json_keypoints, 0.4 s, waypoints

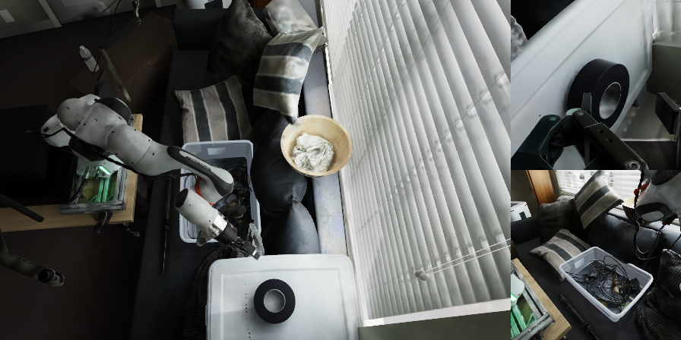R 659 -529 513, 64 -45 -62, 53 -33 78, 65. Camera 660 -790 1707, 2 45 -89, 100 -6 0
{"arm": {"points": [581.9, -475.0, 587.5, 636.7, -515.3, 480.0, 681.2, -543.0, 546.2]}}

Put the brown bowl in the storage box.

{"arm": {"points": [590.6, -340.7, 627.2, 627.7, -362.5, 507.5, 688.7, -386.3, 560.4]}}
